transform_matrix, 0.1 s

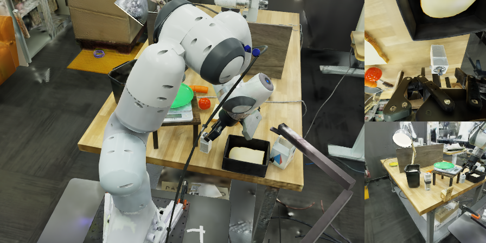R 418 -181 95, 13 48 -87, -97 26 0, 70. Camera -565 -254 1017, 74 14 -66, 19 -98 0
matrix: -0.227 -0.965 0.127 0.418 -0.835 0.261 0.484 -0.181 -0.501 0.004 -0.866 0.095; gripper: 0.070

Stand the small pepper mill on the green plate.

matrix: -0.229 -0.965 0.126 0.418 -0.838 0.261 0.479 -0.174 -0.495 0.004 -0.869 0.082
